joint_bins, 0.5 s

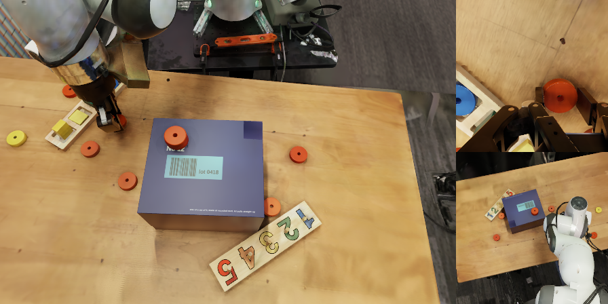R joints -13 17 -15 -124 5 140 43, 497 -264 19, -1 0 -100, 97 25 -1, 36. Camera 847 -32 556, -45 1 -89, 2 100 1

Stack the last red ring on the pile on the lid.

134 100 131 147 116 82 145 0
